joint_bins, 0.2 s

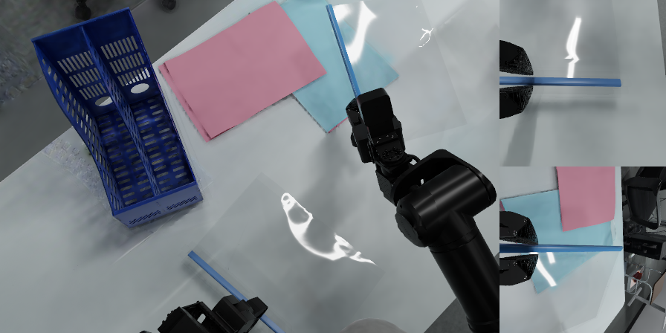R joints 2 -18 2 -118 -18 57 -21, 518 -341 93, 77 -25 -58, -12 -96 25, 13. L joints -15 45 -61 -129 -51 5 -70, 212 3 49, -1 -40 -92, -45 82 -35, 13. Camera 198 23 1006, 28 -11 -95, -36 -93 0

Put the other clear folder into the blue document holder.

150 130 119 105 121 102 137 0 111 152 133 134 152 70 136 0
